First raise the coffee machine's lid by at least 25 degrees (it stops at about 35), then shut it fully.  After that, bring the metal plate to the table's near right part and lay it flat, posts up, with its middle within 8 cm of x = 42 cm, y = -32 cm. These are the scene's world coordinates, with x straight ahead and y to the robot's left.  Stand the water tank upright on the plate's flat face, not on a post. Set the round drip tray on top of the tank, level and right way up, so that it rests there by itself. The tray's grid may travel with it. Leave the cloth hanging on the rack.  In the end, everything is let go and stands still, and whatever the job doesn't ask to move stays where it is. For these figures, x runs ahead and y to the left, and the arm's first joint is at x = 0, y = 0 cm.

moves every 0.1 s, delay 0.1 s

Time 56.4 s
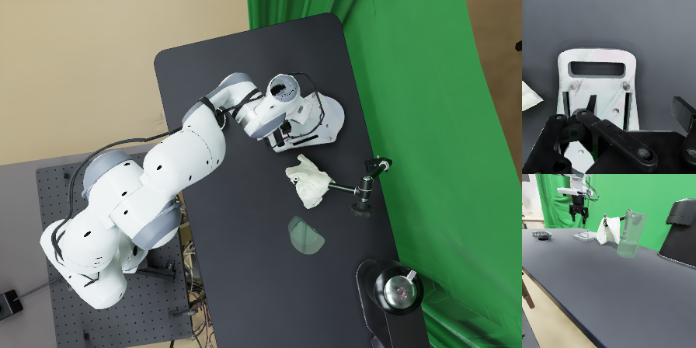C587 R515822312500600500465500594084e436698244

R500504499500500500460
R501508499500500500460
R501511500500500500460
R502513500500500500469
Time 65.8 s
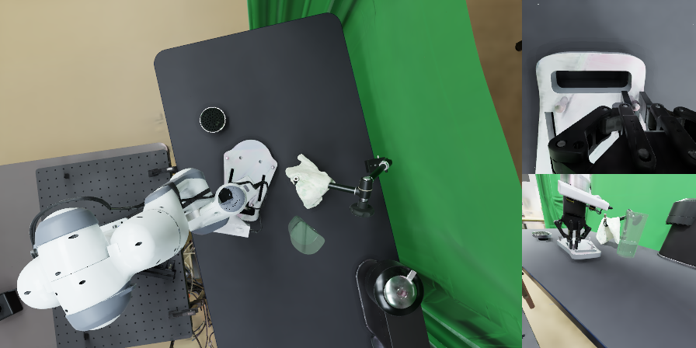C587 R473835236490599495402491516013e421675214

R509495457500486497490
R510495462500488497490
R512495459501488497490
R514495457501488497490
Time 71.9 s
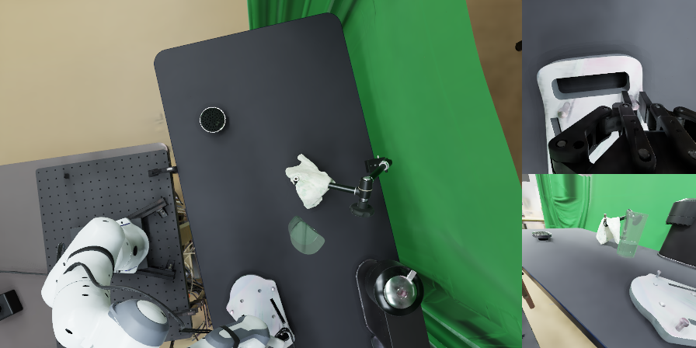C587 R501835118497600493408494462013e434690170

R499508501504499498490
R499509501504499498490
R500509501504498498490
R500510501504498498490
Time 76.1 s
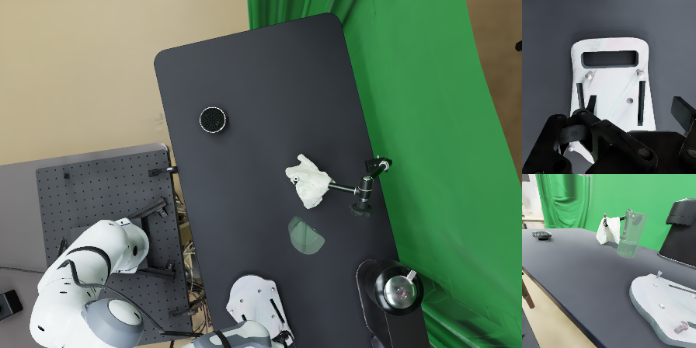C587 R505817128501600499411501454084e423681176

R510460562502494501500
R508467555502495501500
R507473549502496500500
R505482534502498500500
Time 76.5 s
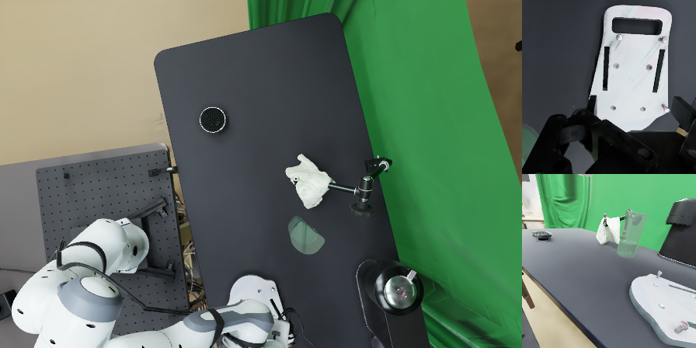C587 R508805145500600499415499447084e418675185

R506484534503498500500
R508483537503498501500
R510481544503497501500
R509484537503498500500
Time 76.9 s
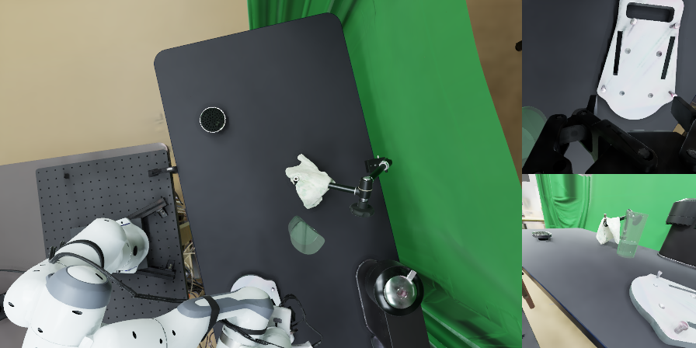C587 R509801154500600498417499444084e415673190

R510483539503497500500
R510482540503497500500
R511481545503497500500
R509484538503498500500
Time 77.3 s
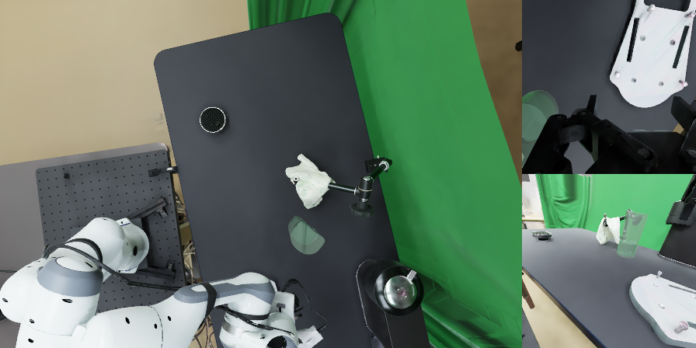C587 R512796165500600498420499440084e413672194

R510484540503498500500
R511484542503497501500
R512483547503497501500
R511486538503498501500
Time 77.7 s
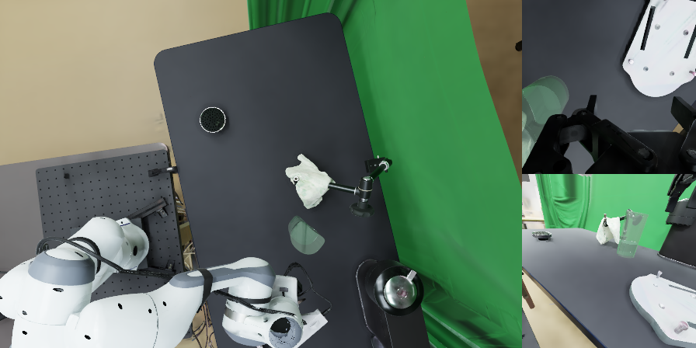C587 R514793176500600498422499437084e411671197

R513485540503498500500
R515484542504497500500
R517483547504497501500
R515486539504498501500
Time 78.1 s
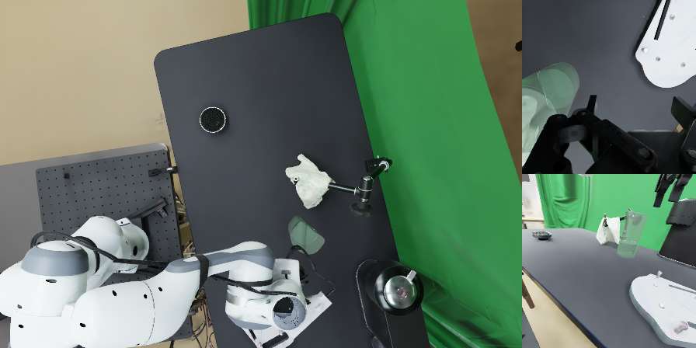C587 R516790186500600497425498434084e410671200

R515487541504497501500
R515488543504497501500
R517487549504497501500
R515489541504498501500
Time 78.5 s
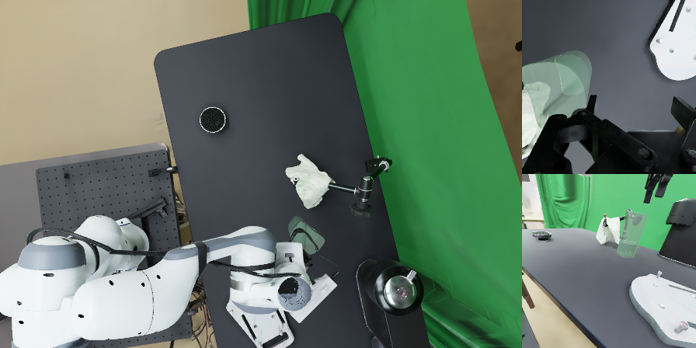C587 R519787197501600497428498431084e410671202

R516491543504497501500
R517493542504497501500
R518494543504497502500
R518496541504498502500
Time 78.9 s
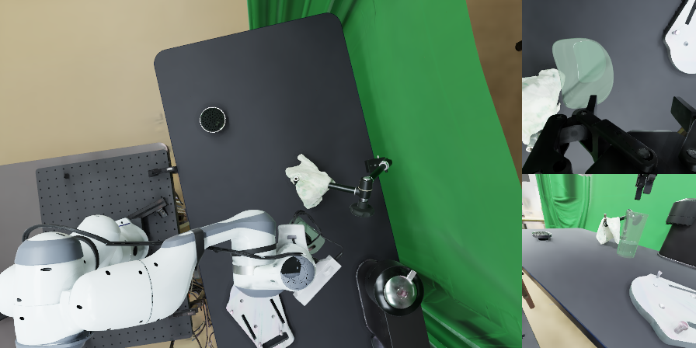C587 R521784208502600497430499428084e411671203

R517498536504499502500
R516499529503499502500
R515500524503500502500
R514500521503500502500
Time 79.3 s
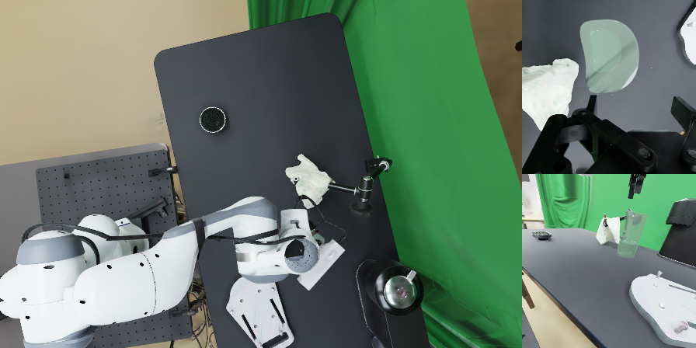C587 R523783216502600498432500427084e412671204

R513500519502500502500
R513500517502500502500
R513500517502500502500
R512499517502500502500
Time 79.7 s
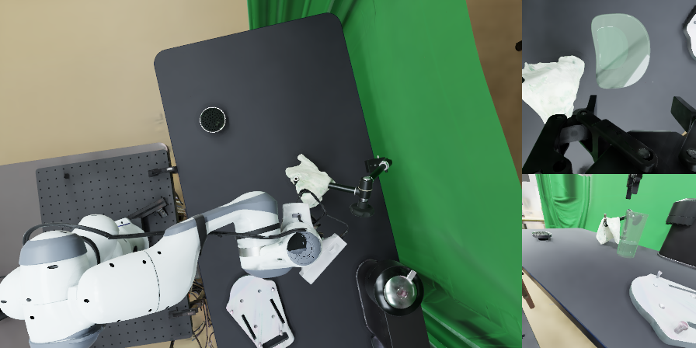C587 R524783219502600499432500427084e413672204

R512500516502500502500
R511500513502500502500
R510500511502500502500
R509500509502500502500
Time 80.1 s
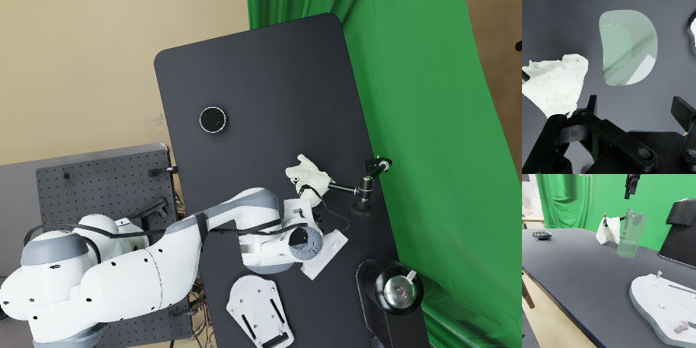C587 R524783221502600498432500427084e415672204

R509500508502500502500
R509500507
R507500504
R504501501
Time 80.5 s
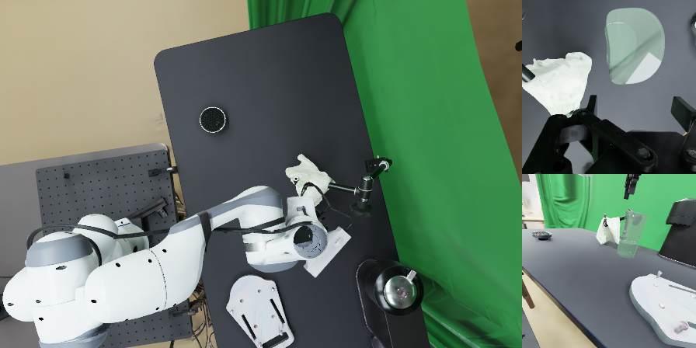C587 R526783224500600500432500427084e417673203

hold
hold
R499499499
R498498499
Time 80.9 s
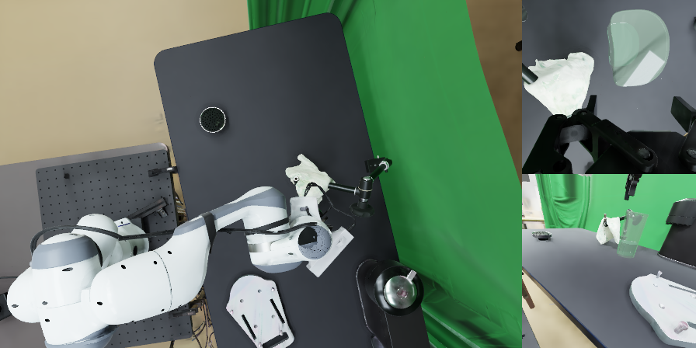C587 R527784224500600501432500427084e418673203

R498498499
R498498499
R498498499
R498498499
R498498499
R498499499
R498499499
R498500499
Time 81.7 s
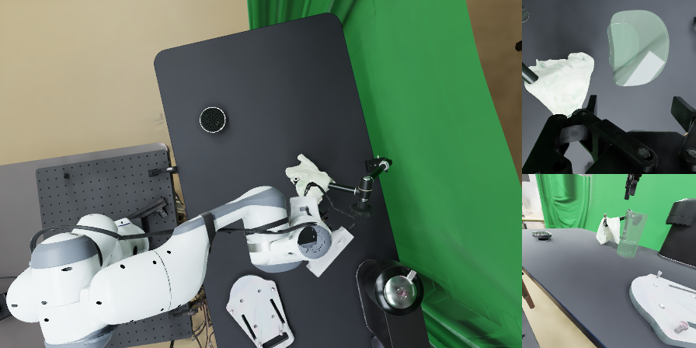C587 R527783224500600500432500427084e418673203

R498501499
R498501499
R498501500
hold
hold
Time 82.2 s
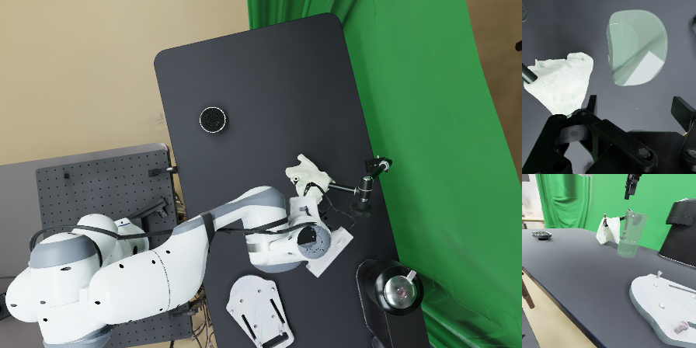C587 R527783223500600500432500427084e418673203

hold
hold
R500509498501496500500
R499519496501493500500
R499526495501493500500
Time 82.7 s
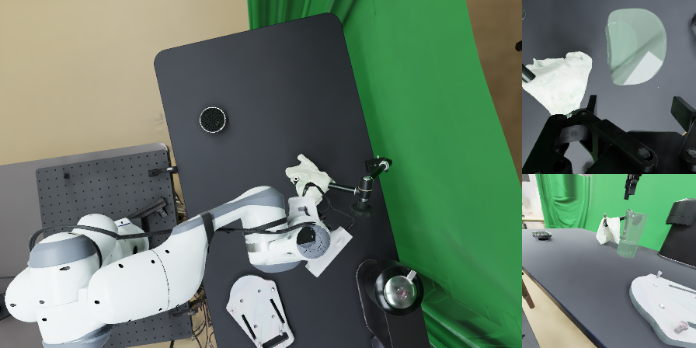C587 R525784223499600500433499425084e418673203

R501531496501494499500
R504534498501496499500
R506535500501497499500
R509533499
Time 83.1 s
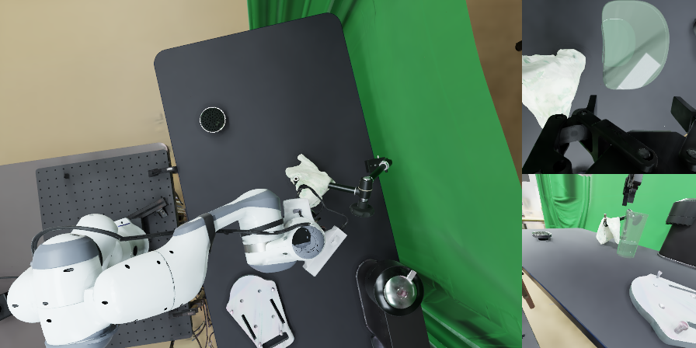C587 R524792221499600499437499423084e419674202

R511532498
R514525494
R516519491
R515513493
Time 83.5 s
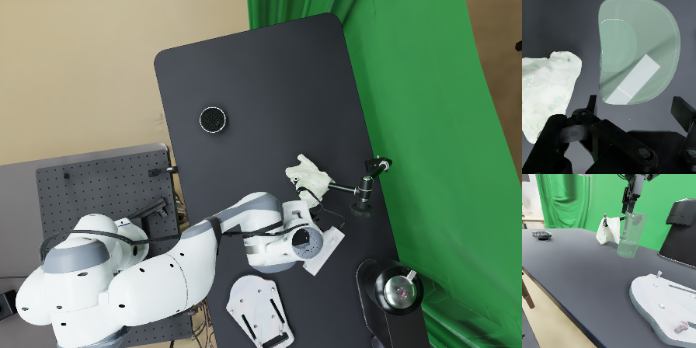C587 R524799219498600499437498422084e423675200

R516508494
R517506494
R518505493
R517505494
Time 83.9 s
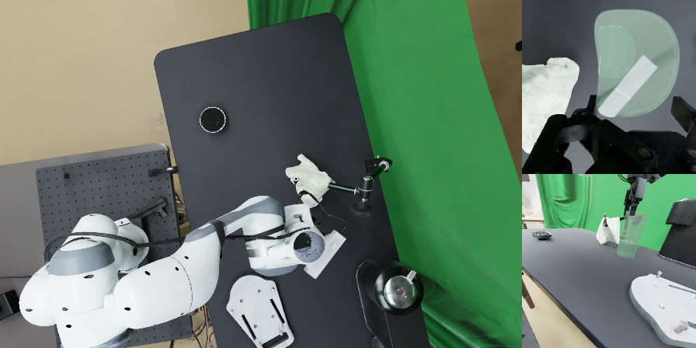C587 R526800217499600499437499422084e424676200

R517506494
R517506493
R517506492
R517506492
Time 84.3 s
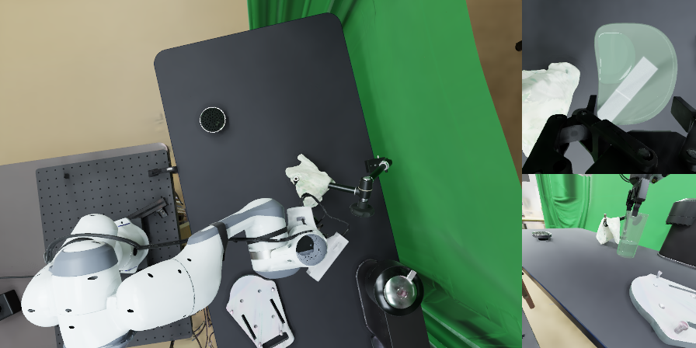C587 R528800215499600499437499422084e425677199

R515505494
R513505496
R511505497
R510505498
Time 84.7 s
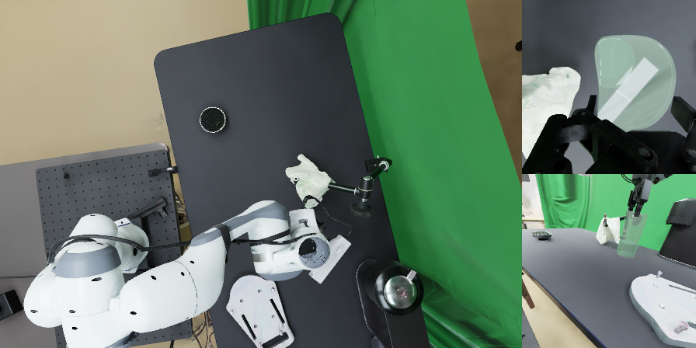C587 R529800215500600499437499423084e427677198

R510505498
R508505499
R506504500
R503502501
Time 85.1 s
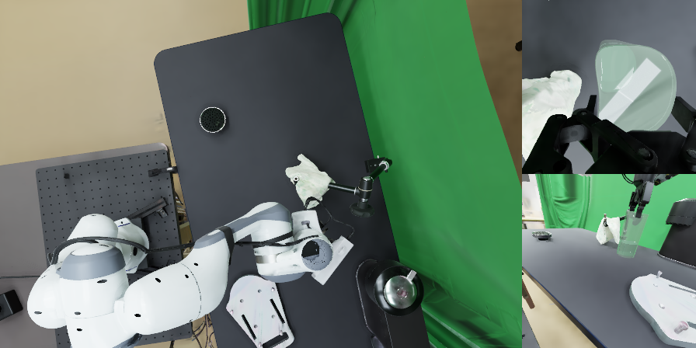C587 R531801213500600500437500422084e428678197

R501500502
R499498503
R498498503
R498498502
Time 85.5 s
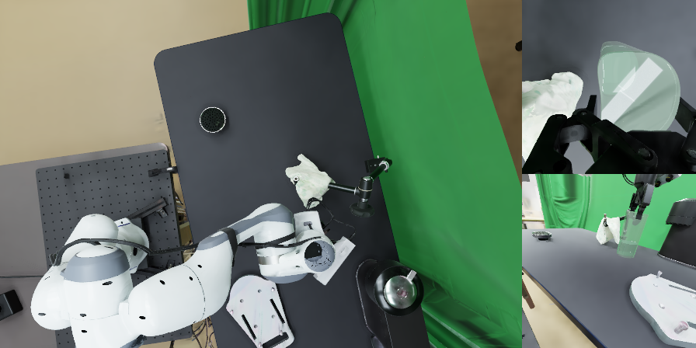C587 R532802214500600501438500422084e429679197

R498498500
R498499499
R498499498
R498499499
R498499499
R498498500
R498498500
R498498500
R498499500
hold
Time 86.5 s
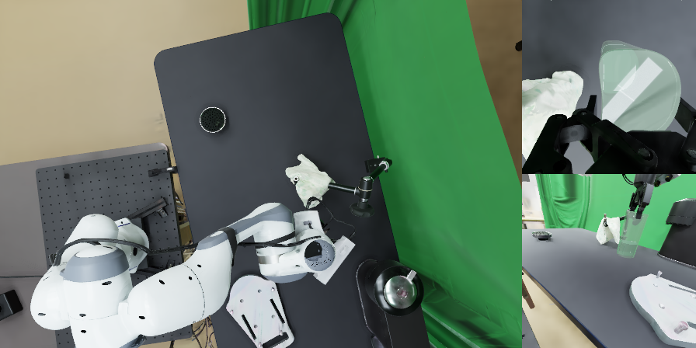C587 R532801214499600501438500422084e429679197

hold
hold
hold
hold
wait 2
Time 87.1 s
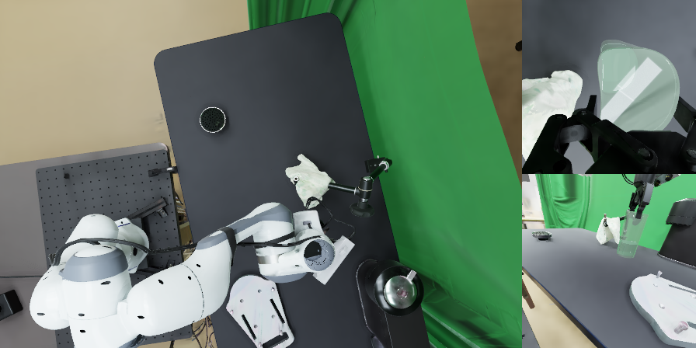C587 R531801214499600500438500422084e429678197

hold
hold
hold
R501500500500500500460
R501500500500500500460
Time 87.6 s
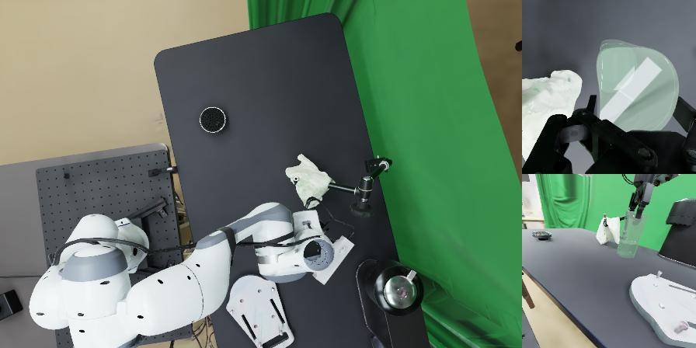C587 R531801214499600500437500422082e429678197

R501500500500500500460
R501500500500500500460
R501500500500500500460
R501500500500500500460
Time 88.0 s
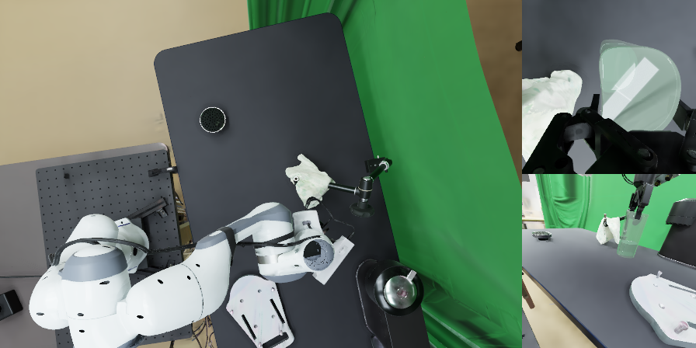C587 R531801214499600500437500422078e428678197

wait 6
R500491498
R499483496500501500490
R495472488500503500490
R491462481500505499490
R486453470501508499490
R480449462501510499490
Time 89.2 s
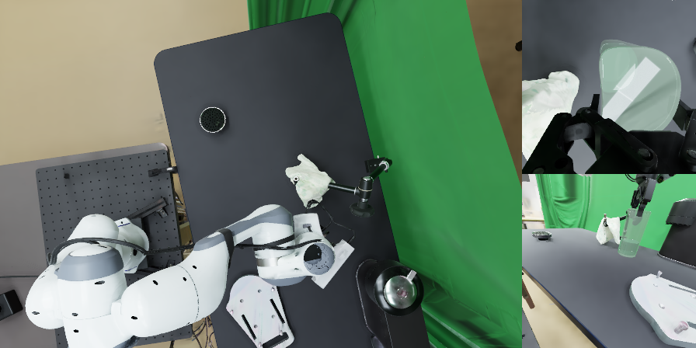C587 R530796210499600500434499425078e425676198

R475453458500510499490
R473458458500509499490
R474465464500508499490
R474470465501508499490
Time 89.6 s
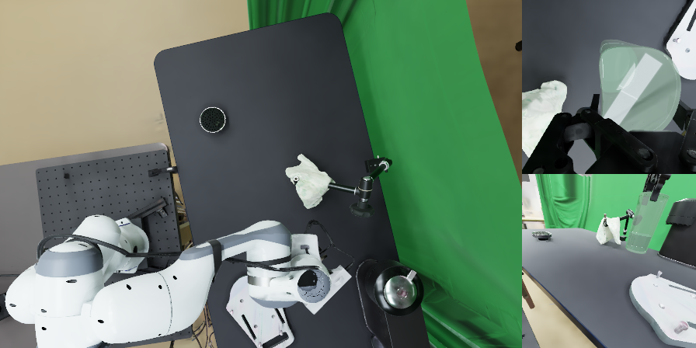C587 R524785197499600499426498433078e416672199

R474473464501508499490
R476475465502507499490
R475477463502507498490
R475479462501507498490
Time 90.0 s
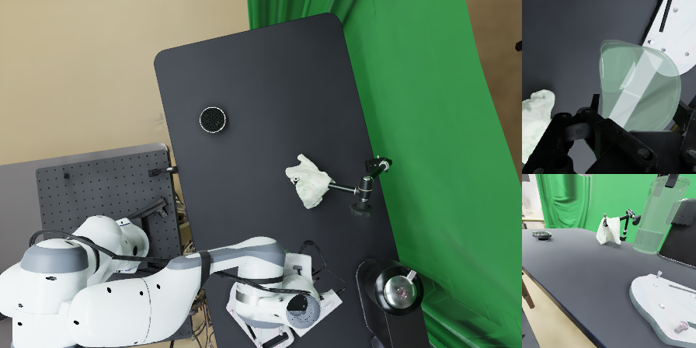C587 R518780186498600500420498441078e409670200

R476480464501507498490
R475483463501507499490
R475485463502508498490
R477487464502507498490
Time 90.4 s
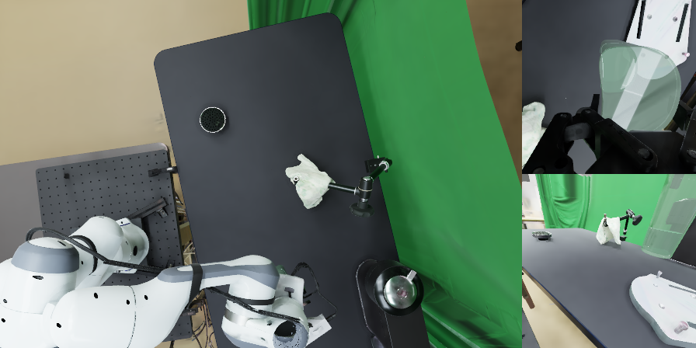C587 R512778174498600499414498448078e404669201

R477491463502507498490
R477494462501507498490
R479496465501507498490
R480502465501507498490
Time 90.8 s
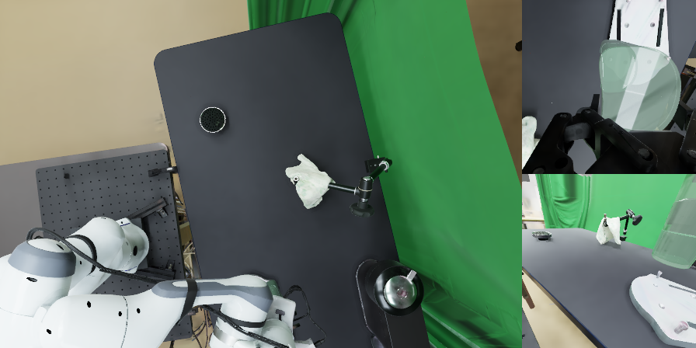C587 R505779162497600500410497456078e402669201

R481507465501506497490
R485508469500505496490
R490513474500503496490
R494516479500502496490
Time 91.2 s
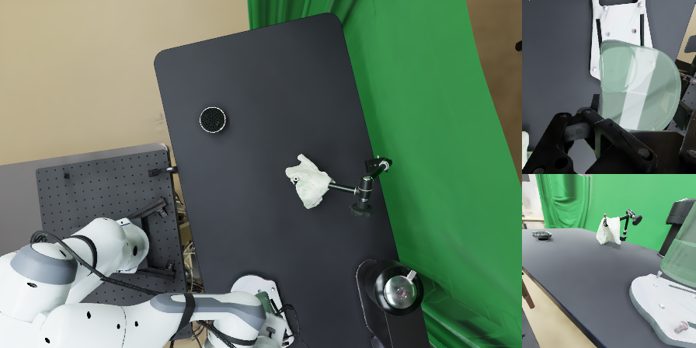C587 R498783153497600501407497463078e401669199

R498515484500500497490
R501516488500499497490
R504515491500499497490
R505510492499498497490
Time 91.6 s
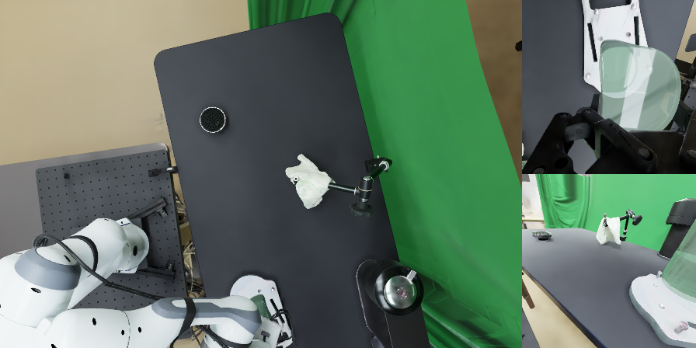C587 R496789151497600501406498465078e403669198

R506508493499498497490
R506506493499498497490
R505505492499498497490
R505505492499498498490
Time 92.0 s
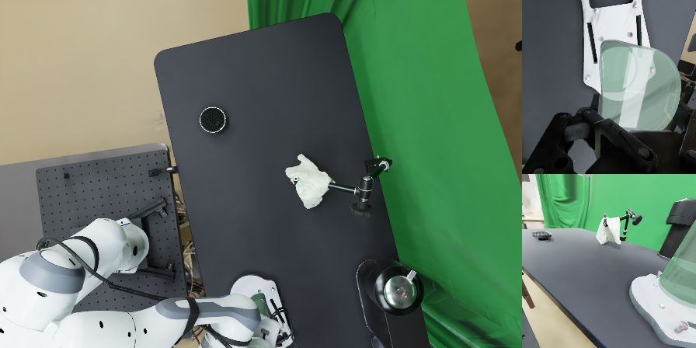C587 R496793151498600502406499465078e404669196

R505505492499498498490
R505506492499498498490
R505504492499498498490
R505501492498498498490
